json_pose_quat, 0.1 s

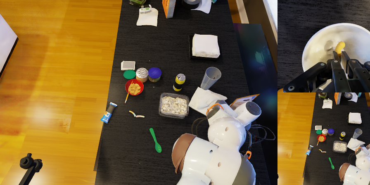R 606 -254 49, 0 0 -100, -30 96 0, 11. Camera 170 128 1137, 43 13 -89, 29 -96 0
{"arm": {"position": [0.606, -0.254, 0.049], "rotation": [0.001, 0.150, -0.989, 0.001], "gripper": 0.011}}

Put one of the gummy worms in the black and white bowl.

{"arm": {"gripper": 0.040}}
